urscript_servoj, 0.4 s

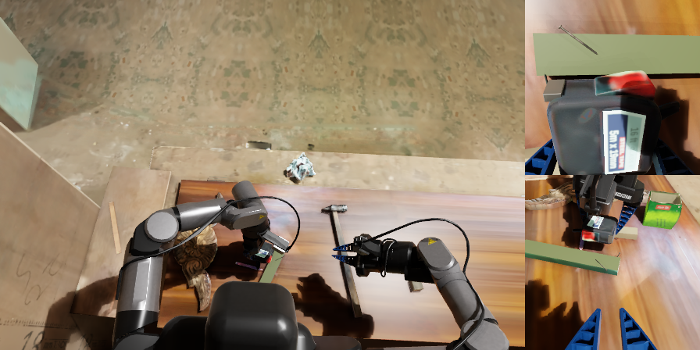R joints -29 -106 52 -100 13 -58 -22, 307 -270 222, 14 80 -59, 99 -17 1, 15. L joints -92 26 -86 -72 -72 -72 -40, 332 -27 98, -24 -13 -96, -91 38 18, 67. Camera 53 -37 1326, 41 1 -91, 6 -100 2
servoj([-0.4983, -1.8483, 0.9001, -1.7476, 0.2345, -1.0040, -0.3883]) # right
rq_move(217) # right
servoj([-1.6033, 0.4532, -1.5029, -1.2632, -1.2650, -1.2561, -0.6985]) # left
rq_move(87) # left

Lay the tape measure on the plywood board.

servoj([-0.5031, -1.8467, 0.8975, -1.7540, 0.2422, -0.9996, -0.3825]) # right
servoj([-1.6094, 0.4572, -1.4999, -1.2683, -1.2610, -1.2580, -0.7012]) # left
rq_move(190) # left
